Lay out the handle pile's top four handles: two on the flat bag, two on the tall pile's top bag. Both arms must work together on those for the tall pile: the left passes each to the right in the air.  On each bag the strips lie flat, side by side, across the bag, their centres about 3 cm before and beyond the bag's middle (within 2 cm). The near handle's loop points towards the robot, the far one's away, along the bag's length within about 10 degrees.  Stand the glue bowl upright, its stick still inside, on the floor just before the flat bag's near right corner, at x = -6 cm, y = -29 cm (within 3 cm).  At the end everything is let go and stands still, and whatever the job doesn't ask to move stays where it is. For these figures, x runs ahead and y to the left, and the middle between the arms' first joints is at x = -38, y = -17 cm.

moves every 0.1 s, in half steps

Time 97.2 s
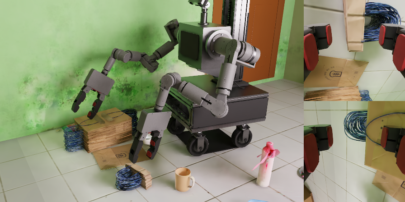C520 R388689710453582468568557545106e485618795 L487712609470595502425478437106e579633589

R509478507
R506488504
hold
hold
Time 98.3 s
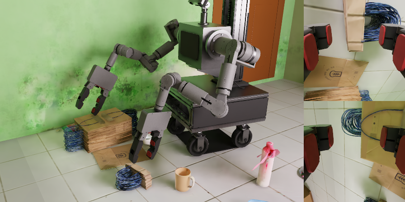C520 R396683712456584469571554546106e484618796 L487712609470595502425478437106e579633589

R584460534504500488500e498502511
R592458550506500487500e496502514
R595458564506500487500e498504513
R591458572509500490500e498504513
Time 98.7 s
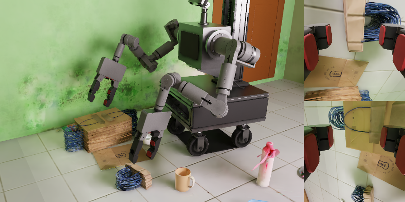C520 R415674723463589472575546548106e484619799 L487712609470595502425478437106e579633589

R581462573510498492500e498502511
R567470570509498495500e500504511
R548480557508500497500e500504511
R528488537e500502506
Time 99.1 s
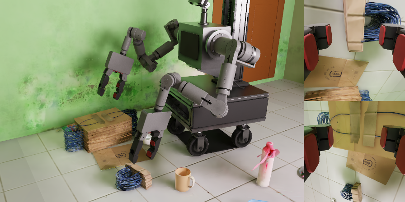C520 R427668736466591477576540551106e483619801 L487712609470595502425478437106e579633589

R509496514e501502504
hold
hold
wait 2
L494518500e503504503
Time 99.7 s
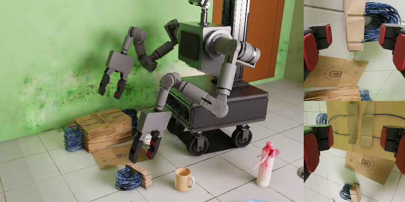C520 R428668738467592478576540551106e483620801 L486713609470595501425478437106e580634589

L479558501503498501500e507512513
L472588499501496502500e507516519
L480574498e503512516
L492530501e499504509
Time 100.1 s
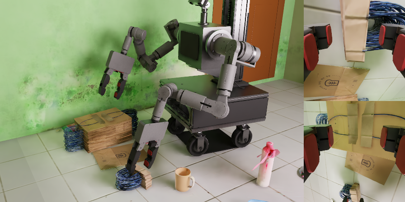C520 R428668738467592478576540551106e483620801 L483727609470595501427478436106e581636591

L498508501
hold
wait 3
Le496498501
L497502503e494498502
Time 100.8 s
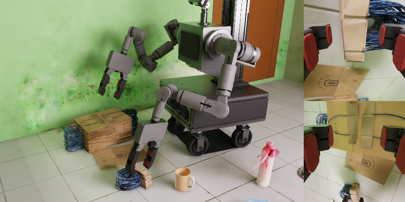C520 R428668738467592478576540551106e483620801 L482727609470595501427477436106e581636592

L497504503e494498502
Le494498502
hold
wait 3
L500500500500500500495
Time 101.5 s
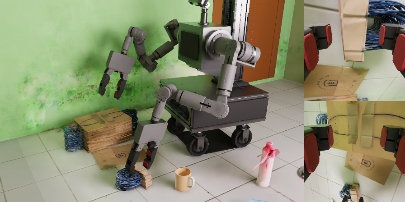C520 R428668738467592478576540551106e483620801 L482727609470595501427477436102e581636592

L500500500500500500495
L500500500500500500495
L500500500499500498495
L500500500500500500495
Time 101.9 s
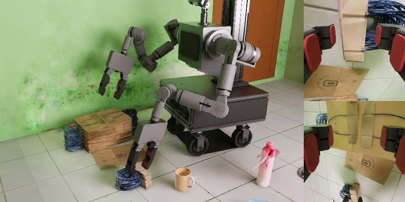C520 R428668738467592478576540551106e483620801 L481727609470595501427477436084e580636592

L500498500500500500495
L501500502500500500495
L500502500500500500495
L499500498500500500495
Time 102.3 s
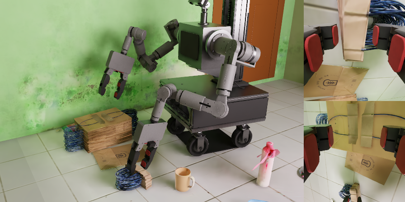C520 R428668738467592478576540551106e483620801 L481727609469595501427477436068e580636592

L500500500500500500495
L500500500500500500495
L500500500500500500495
L500500500500500500495
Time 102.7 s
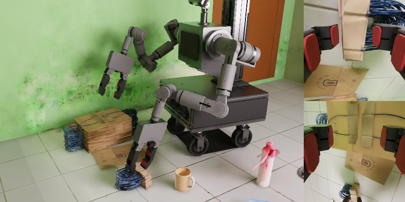C520 R428668738467592478576540551106e483620801 L481727609469595501427477436058e580636592

L500500500500500500495
L500500500500500500495
L500500500500500500495
L500500500500500500495
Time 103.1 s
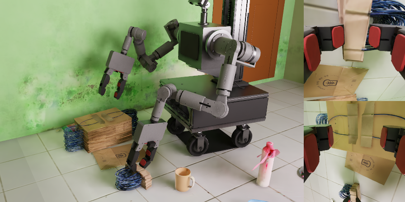C520 R428668738467592478576540551106e483620801 L481727609469595501427477436036e580636592

L500500500500500500495
L500500500500500500495
L500500500500500500495
L500500500500500500495
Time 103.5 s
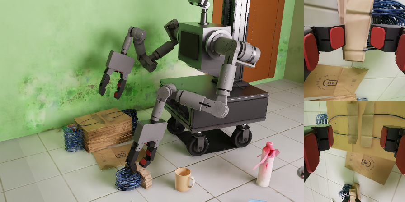C520 R428668738467592478576540551106e483620801 L481727609469595501427477436021e580636592

L500500500500500500495
L500500500500500500495
L500500500500500500508
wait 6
L498474505e489494498
L495420515e471480496
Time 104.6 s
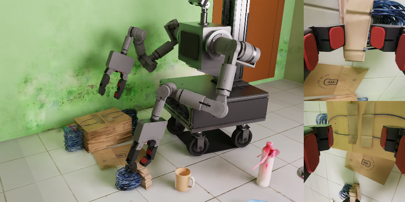C520 R428668738467592478576540551106e483620801 L482723609470595501427477436021e579635592

L496384518e457470494
L504408511e466474495
L499458504e484488497
L503492501
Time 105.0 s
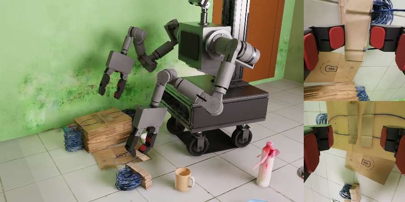C520 R428668738467592478576540551106e483620801 L481707611469595501427477436021e573631591

hold
hold
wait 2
L496502506e494498502
L483512523504502499500e487498511
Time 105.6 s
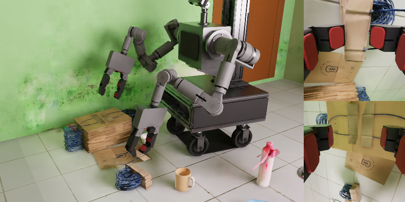C520 R428668738467592478576540551106e483620801 L480708613470595501427478436020e572631591

L466524548506506500500e478500523
L450532573507510502500e471498532
L439540592510510503500e463496541
L433542604510512503500e458494549
